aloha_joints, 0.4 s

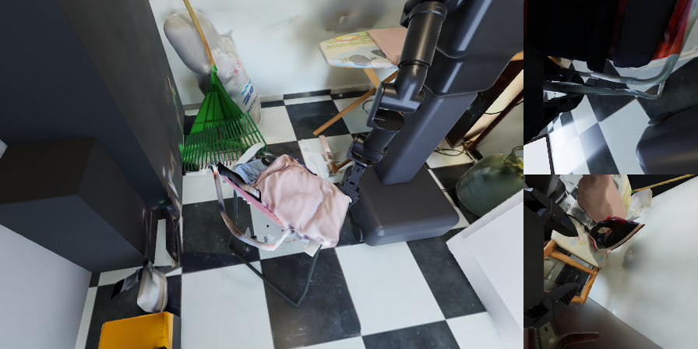R joints 29 -35 -76 -123 -9 49 94, 265 -549 193, 72 38 -58, 49 -87 3, 94. L joints 47 23 -14 -68 -16 43 -7, -290 437 -392, -40 31 -86, -61 -79 0, 20. Camera -780 856 651, 59 -8 -81, -16 -99 -1
[0.815, 0.402, -0.240, -1.188, -0.271, 0.748, -0.115, 0.21, 0.512, -0.618, -1.323, -2.146, -0.162, 0.849, 1.634, 1.00]

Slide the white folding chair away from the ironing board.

[0.831, 0.384, -0.242, -1.132, -0.270, 0.707, -0.086, 0.00, 0.512, -0.618, -1.323, -2.146, -0.162, 0.849, 1.634, 1.00]
